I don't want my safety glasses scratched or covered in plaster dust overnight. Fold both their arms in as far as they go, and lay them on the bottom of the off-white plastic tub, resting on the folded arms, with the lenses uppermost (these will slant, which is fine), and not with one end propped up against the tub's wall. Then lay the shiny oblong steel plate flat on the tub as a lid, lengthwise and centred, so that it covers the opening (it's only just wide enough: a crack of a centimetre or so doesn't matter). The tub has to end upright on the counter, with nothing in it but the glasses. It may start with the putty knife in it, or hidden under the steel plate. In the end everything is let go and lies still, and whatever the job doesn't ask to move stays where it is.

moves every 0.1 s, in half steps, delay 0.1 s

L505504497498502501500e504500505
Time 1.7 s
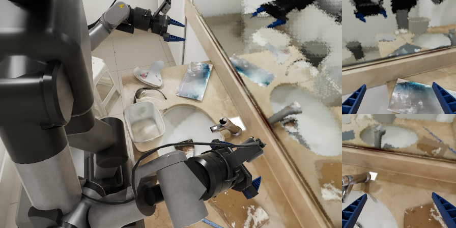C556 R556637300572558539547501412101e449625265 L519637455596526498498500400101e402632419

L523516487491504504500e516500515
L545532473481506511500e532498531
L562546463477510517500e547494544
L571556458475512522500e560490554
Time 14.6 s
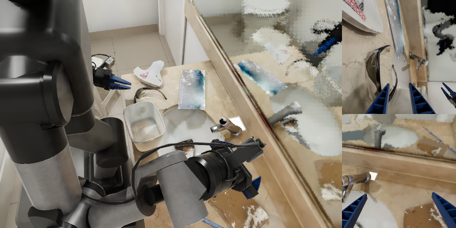C556 R556637300572558539547501412101e449625265 L456667398595529494528405484030e361596434

L484528483487496501500
L486528484490498502500
L490522487492498502500
L491518489494498501500
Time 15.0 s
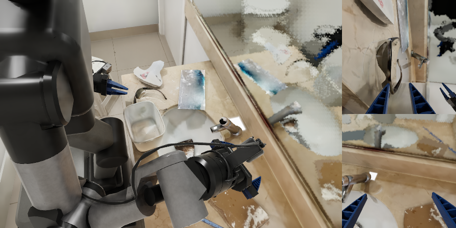C556 R556637300572558539547501412101e449625265 L452673395595530494530405492030e362599432

L493514490496498500500
L494510492
L495508494496498500500e512512508
L496510495e516514510
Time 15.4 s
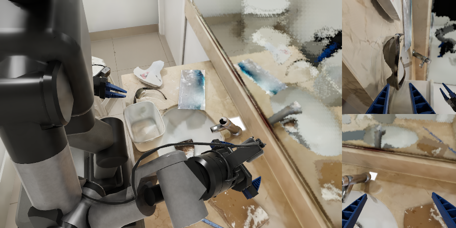C556 R556637300572558539547501412101e449625265 L451675393595530495530405496030e363601431

L497510493496500500500
L495510494
L498506496
hold
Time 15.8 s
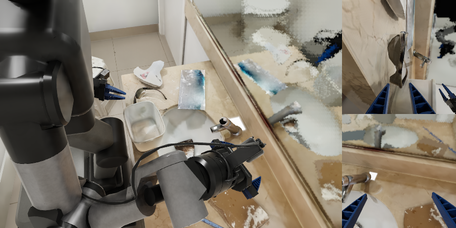C556 R556637300572558539547501412101e449625265 L450677392595530494530405498030e364603432

hold
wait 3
L521504497
L537510494500498500500
L538506496
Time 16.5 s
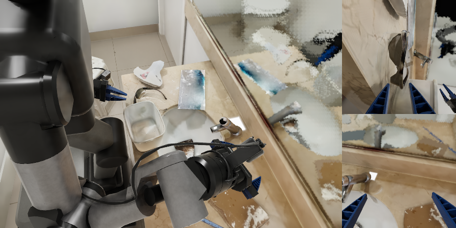C556 R556637300572558539547501412101e449625265 L454678391595530495530405498030e365605431

L530506499
L527506501
L524506500
L518506501
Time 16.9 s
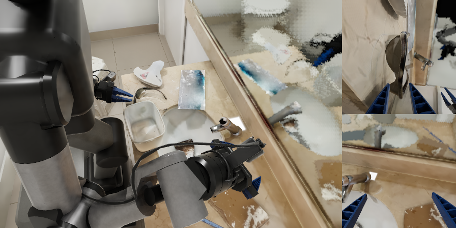C556 R556637300572558539547501412101e449625265 L459679391595530495530405499030e367608430

L514504502e514512507
L512504501e514510507
L511502499
L511504499
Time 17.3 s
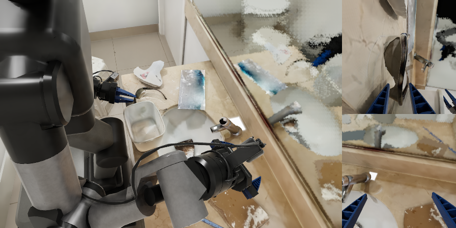C556 R556637300572558539547501412101e449625265 L461680391595530495530405499030e369610430

L513504499
L510504502
L505502502502500499471
L501502502502500499471
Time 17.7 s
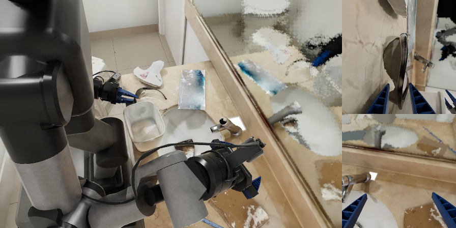C556 R556637300572558539547501412101e449625265 L463681391595530495530405498015e369610430

L501500502502500499484
L501500502500500500488
L501500502500500500488
L501500502500500500488
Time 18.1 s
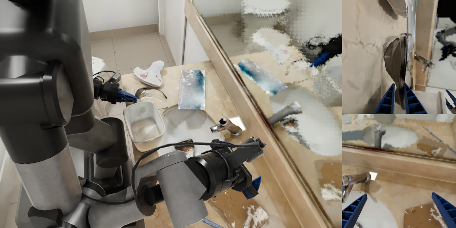C556 R556637300572558539547501412101e449625265 L464680391595530495530404498013e369609431

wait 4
L506472508
L511442515
L509444516498500501490
Re497492484 L529466520495506503490
Re498490481 L549478526494510505490
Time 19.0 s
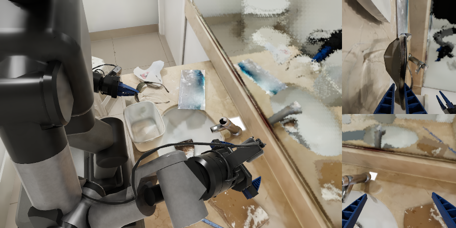C556 R556637300572557539547501412101e449625264 L468671395595531491532405500013e369605437

L563476531493510503490
L564480530493510503490
L565484532493510503490
L567484531491510504490
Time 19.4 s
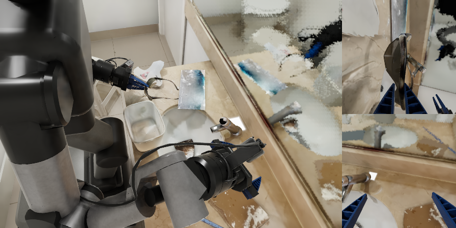C556 R556637300572558539547501412101e449624262 L481668401592534482536407504013e374603444

L541488518496506502490
R487510524502494508485e506490484 L543486513502510499490
R476520548502488514485e514486483 L555488510503518503490
R471522557500484515492 L572480517506518499490
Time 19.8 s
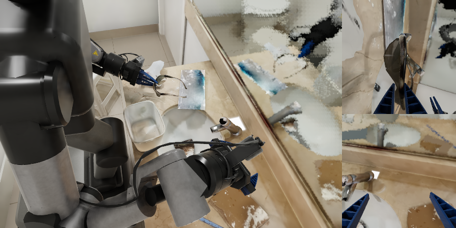C556 R554639305567561542551504414088e450623262 L490666403590536475538407501013e380604449

R473520561503484516485 L563482508511518499490
R471522562503486516485 L554484502517520499490
R473520556502486514492e526484484 L547484498514518498490e573480552
R474520558503486516484e531478477 L541488492516520497490e576474551
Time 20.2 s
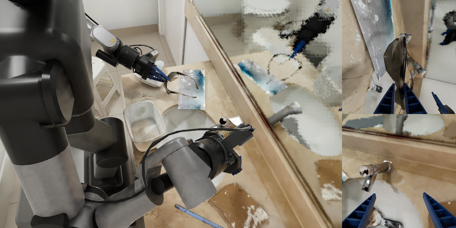C556 R547644319553568551559514421069e455622261 L502663404585539465536408485013e393602457

R473524556501484517485 L537490490518518496490
R473520556500484515492 L531490490520518495490
R473520556503486516485 L529492487519518498490
R473520561503486516485e539482493 L530492488521518497490
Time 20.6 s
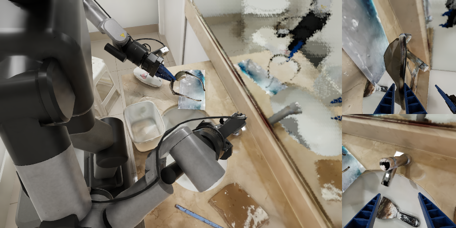C556 R541649331538572558565523428048e462619260 L509661401581542460531410468013e407596465

R473520556503486516492e539476489 L528492489518516496490
R473522552500484515484 L525492488518516496490
R472522559503486516485 L527492487521518497490
R474520558503486516492 L528492489520516495490
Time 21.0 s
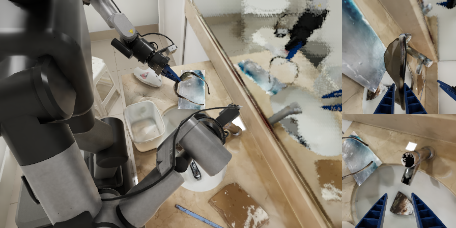C556 R535653341525575562568532434030e468617261 L514659399578545456525414455013e418591468

R474520558503486516485e543484511 L528492489520516495490
R474520558503486516485e544480509 L525494488521516497490
R476520548500486513492 L527490492518514496490
R486510533502492508500 L517494494510508498490
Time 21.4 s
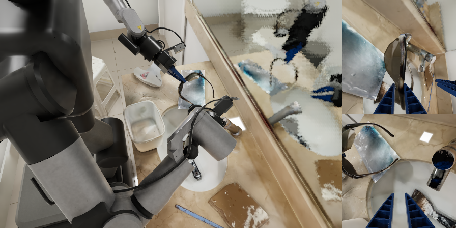C556 R529658352510576565570541442016e475616265 L519657396574549454517421442013e429585469

R488508527501492506485 L512498497508508498490
R488510527502492508485e525486506 L512500497510508498490
R487508530502494508500e526484503 L514498496510508498490
R492510517500496504500 L511498495508506498490
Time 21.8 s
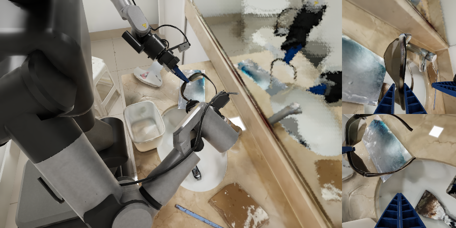C556 R526660358502575566571546446000e479615268 L522657396572551453512425435013e434582468

R494506516502496504500 L508498494506506499490
R493504514500496504500 L505500496504504500490
R495502513e514490502 L505500497504504500490
R497502512501498502500e514488498 L504502498
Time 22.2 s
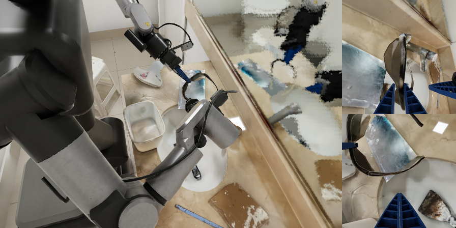C556 R525660361498575566571548448000e481614269 L523656395571553453510427433013e437580468

R497504508501498502500 L505500497504502498490
R497504508499498503500 L503502497504504498490
R497504508499498503500 L503502497
R498500505
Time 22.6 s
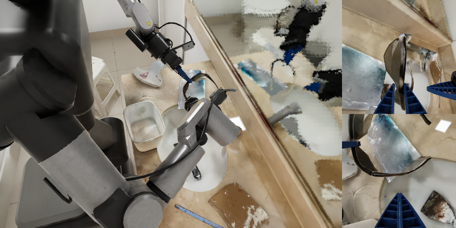C556 R524661362496575566571549449000e483613270 L524656395571553453508428432013e438579468

hold
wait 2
R498524519
R494550536
R491550533
